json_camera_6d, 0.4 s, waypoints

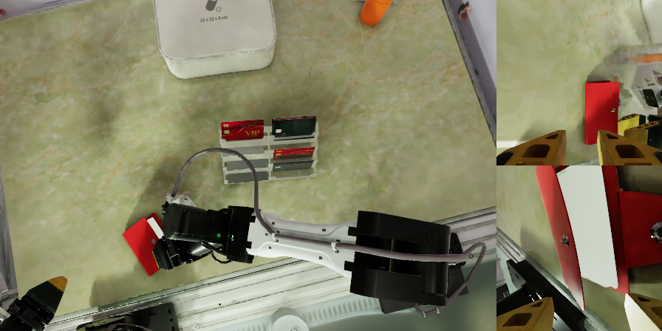R -153 178 746, -64 41 66, 66 -16 74, 47. L -355 224 688, 40 -59 70, 51 -49 -70, 21. Camera 808, 0 -17 -99
{"right": {"position": [-0.153, 0.178, 0.746], "rotation": [-0.405, -0.899, 0.167, 0.658, -0.159, 0.736], "gripper": 0.047}, "left": {"position": [-0.355, 0.224, 0.688], "rotation": [-0.760, -0.641, -0.108, 0.513, -0.490, -0.705], "gripper": 0.021}}

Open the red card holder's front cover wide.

{"right": {"position": [-0.173, 0.181, 0.746], "rotation": [-0.398, -0.900, 0.176, 0.662, -0.150, 0.734], "gripper": 0.048}, "left": {"position": [-0.356, 0.225, 0.689], "rotation": [-0.757, -0.645, -0.107, 0.517, -0.491, -0.702], "gripper": 0.022}}
